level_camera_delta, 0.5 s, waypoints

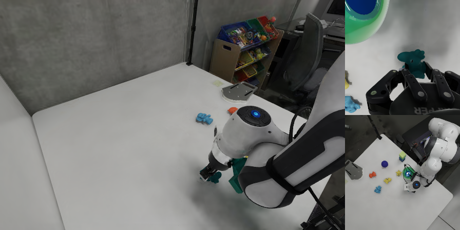R 146 577 328, -11 98 14, -77 0 -64, 41. Camera 641, 1 66 75, 100 -2 0

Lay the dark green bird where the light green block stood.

R498530501500500500460
